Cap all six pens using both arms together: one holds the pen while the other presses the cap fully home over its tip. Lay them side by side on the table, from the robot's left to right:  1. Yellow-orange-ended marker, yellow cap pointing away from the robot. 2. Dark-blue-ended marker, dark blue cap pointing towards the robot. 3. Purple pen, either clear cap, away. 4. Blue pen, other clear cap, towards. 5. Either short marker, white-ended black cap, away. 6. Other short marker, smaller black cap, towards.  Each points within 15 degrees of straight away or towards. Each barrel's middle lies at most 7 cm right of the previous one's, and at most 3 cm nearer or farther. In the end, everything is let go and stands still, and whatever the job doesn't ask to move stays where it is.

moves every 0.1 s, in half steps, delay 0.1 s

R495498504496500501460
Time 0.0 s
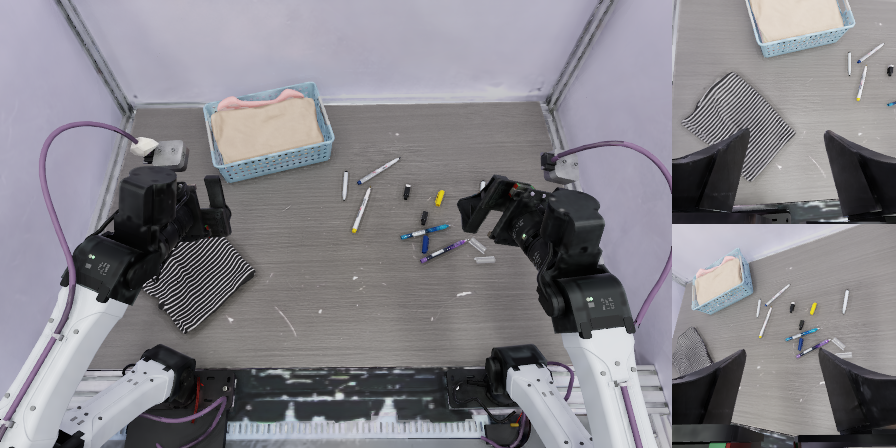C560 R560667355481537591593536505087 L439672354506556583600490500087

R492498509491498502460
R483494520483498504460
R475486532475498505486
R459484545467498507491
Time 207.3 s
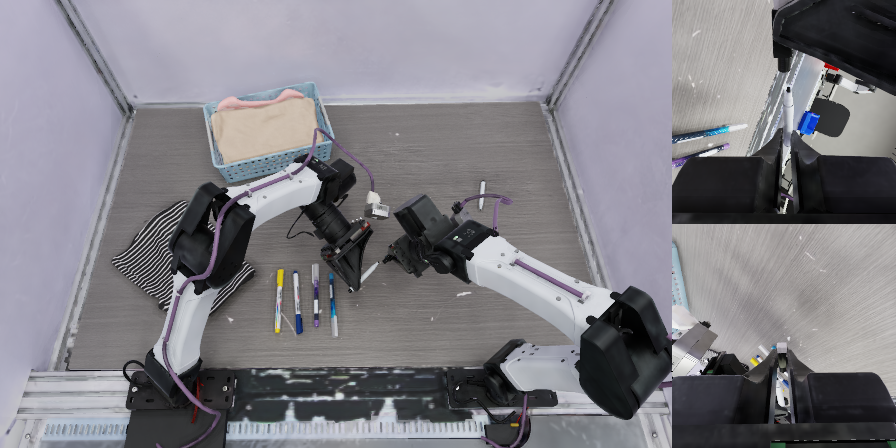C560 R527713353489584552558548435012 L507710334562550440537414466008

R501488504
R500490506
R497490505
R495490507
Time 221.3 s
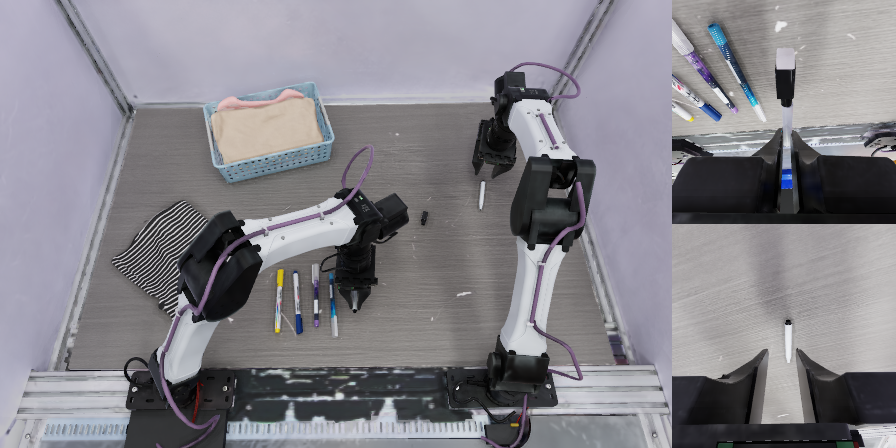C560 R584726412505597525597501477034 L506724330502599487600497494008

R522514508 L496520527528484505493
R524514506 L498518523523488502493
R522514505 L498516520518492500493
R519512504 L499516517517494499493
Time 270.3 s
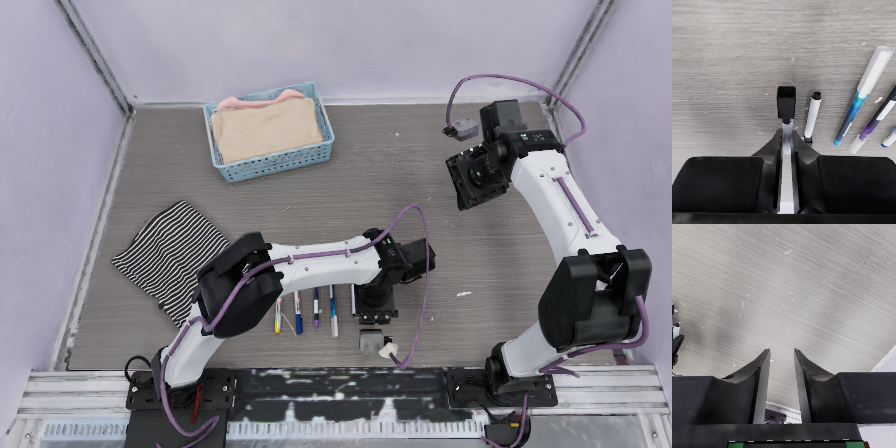C560 R562699376482591537590500544030 L513732337497600495400496496008

L506480510510504494493
L506480510510504494493
L505482509510502494493
L505484506507502496493
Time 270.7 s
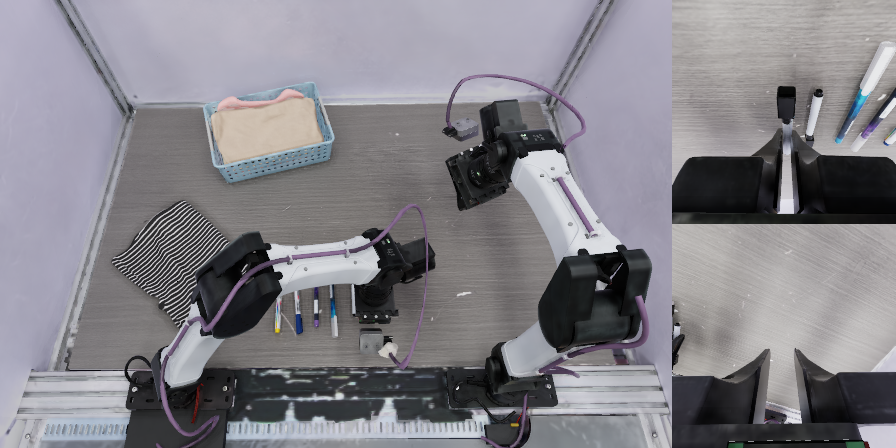C560 R562699376482591537590500544030 L513731338498600497400498497008

L503490503
hold
hold
hold
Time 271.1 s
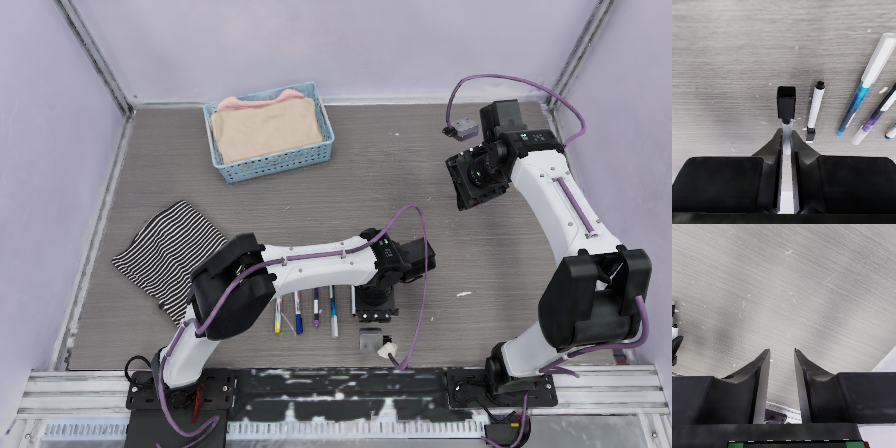C560 R562699376481591537590501544030 L514729339499600500400499497008

hold
L500512500
L502520499
L502532499
L497544497
L496550495
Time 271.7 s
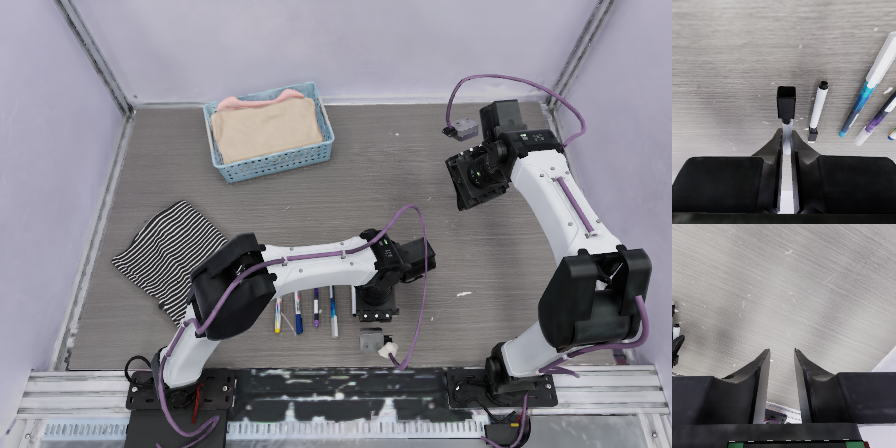C560 R562699376481591537590501544030 L514730339501600500400501497008

L496554495
L497546497
L496540495
L493536495497500505524
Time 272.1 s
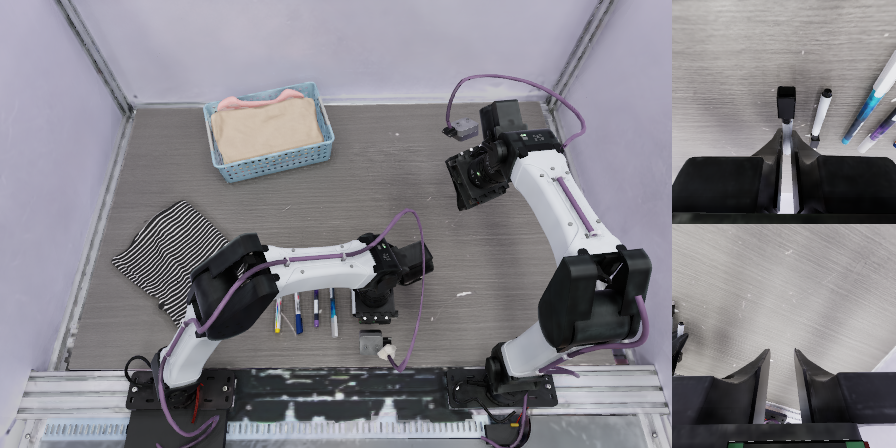C560 R562699376481591537590501544030 L515733339502600501400502498008

L492534494495500507524
L489534493496500508522
L492532494496500508500
L492518494495500507500
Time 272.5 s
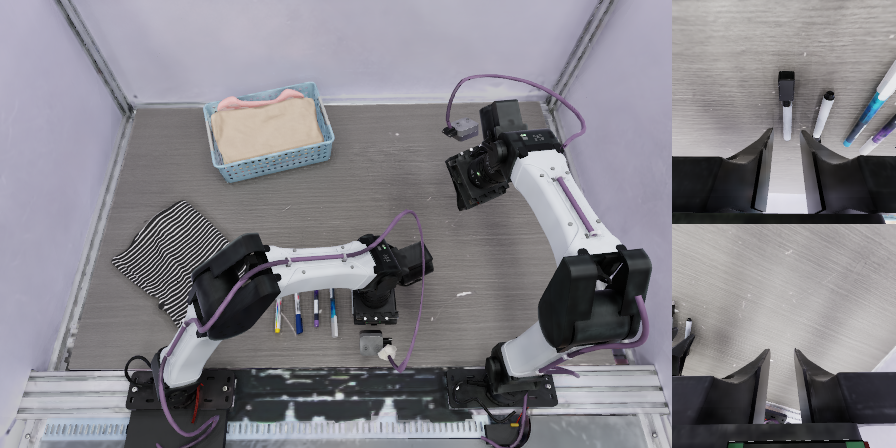C560 R562699376481591537590501544030 L515734339502600501400502498031

L493498495
L497462497
L499434498
L494398500500498500500
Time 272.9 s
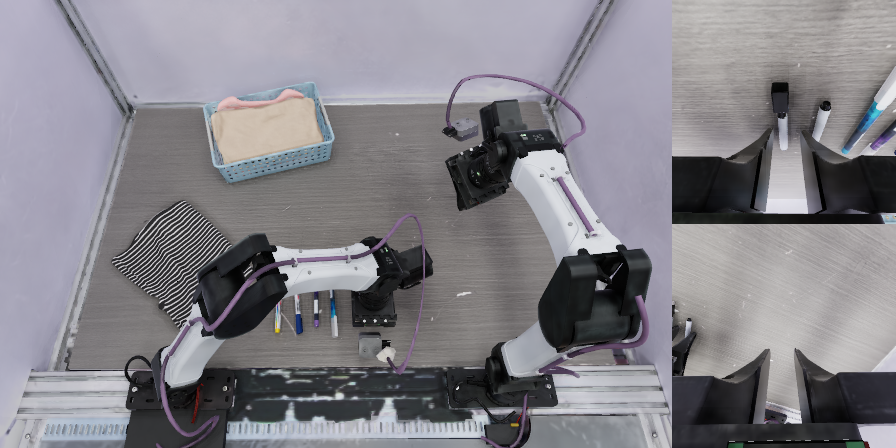C560 R562699376481591537590501544030 L513736338498600500400498498031

L496366501500496497500
L477348498502494496500
L461336497502490496500
L445354494500488497500
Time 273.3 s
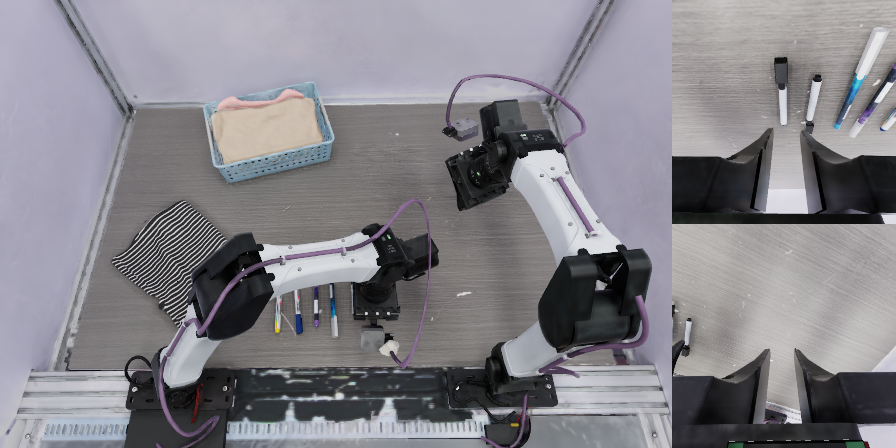C560 R562699376481591537590501544030 L513724338498600499400498498031

L437374493499486498500
L442406494500486500500
L451428497500486500500
L466446500502488499500
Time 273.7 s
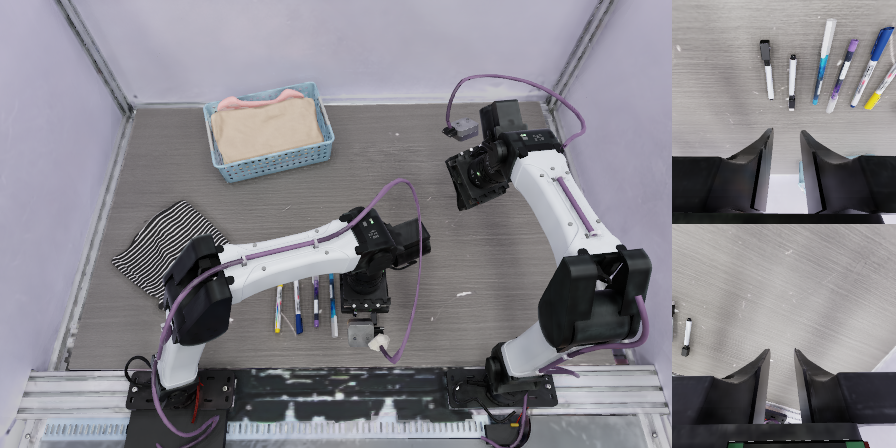C560 R562699376481591537590501544030 L507709336499600499400498496031

L476458502500490497500
L483464504500492497500
L487466506502492496500
L487466506502492496500
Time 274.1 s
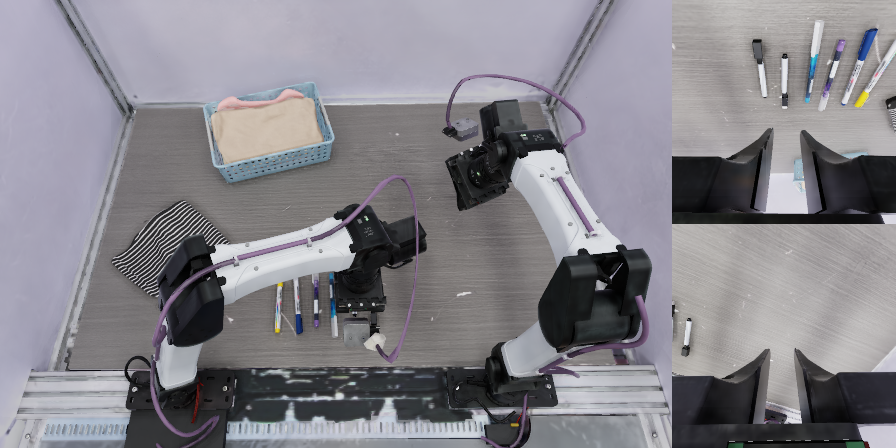C560 R562699376481591537590501544030 L505708336497600499400497494031

L490466506503492495500
L492468506503494495500
L497474505503496495500
L500484503
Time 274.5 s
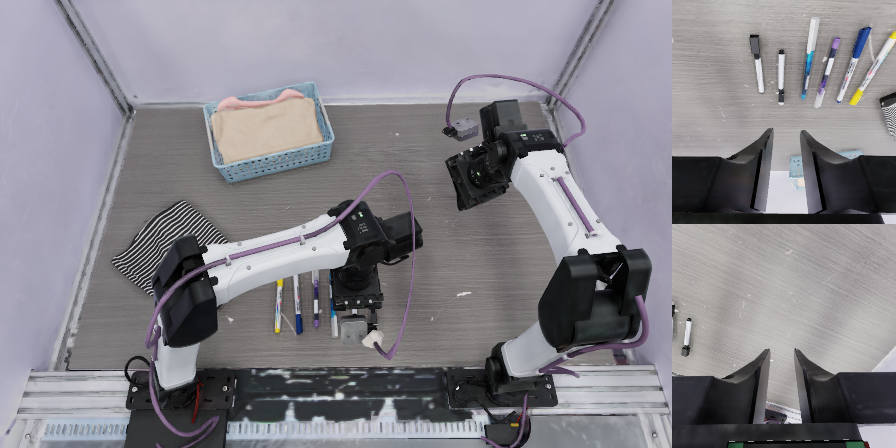C560 R562699376481591537590501544030 L504705336498600499400498492031

L501496502
hold
L503504500
L503504503
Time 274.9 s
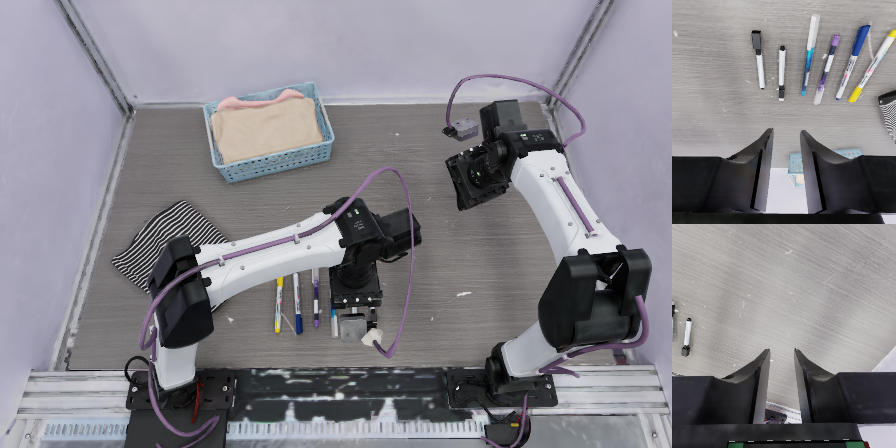C560 R562699376481591537590501544030 L503703336499600500400499491031

L504504502
L503504500
L503504500
L503504500
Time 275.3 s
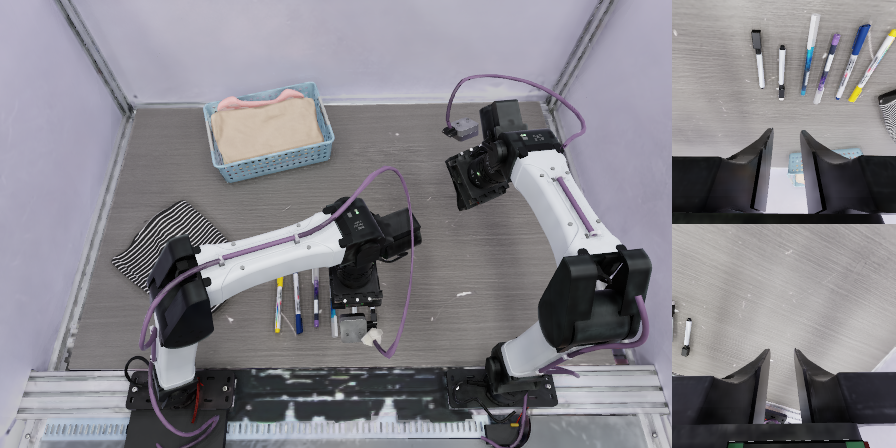C560 R562699376481591537590501544030 L503703337499600500400499491031

L503504500
L503504500
L503504500
L503504500
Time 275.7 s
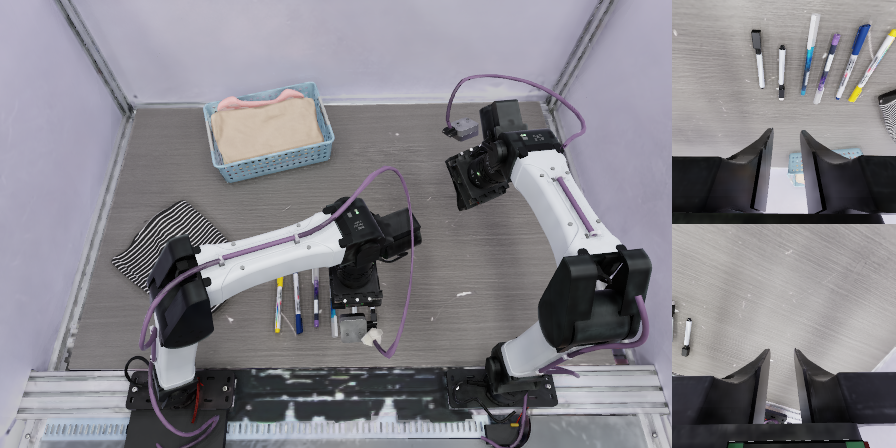C560 R562699376481591537590501544030 L503703337499600500400499491031

L503504500
L503504500
L503504500
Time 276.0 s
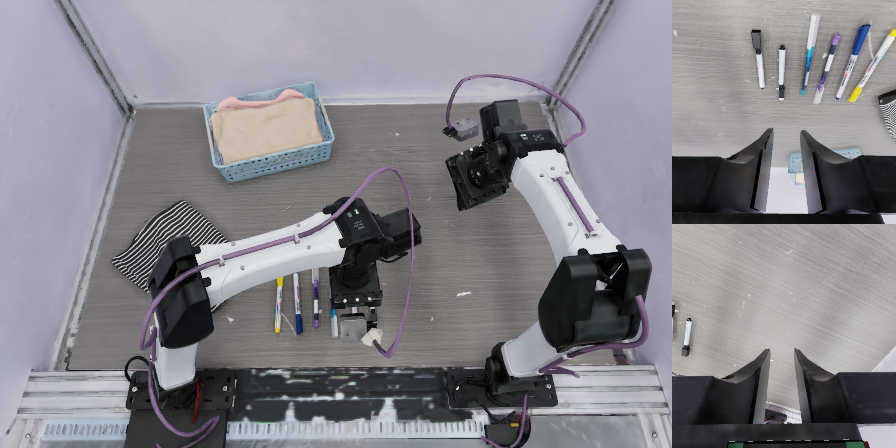C560 R562699376481591537590501544030 L503703337499600500400499491031

done
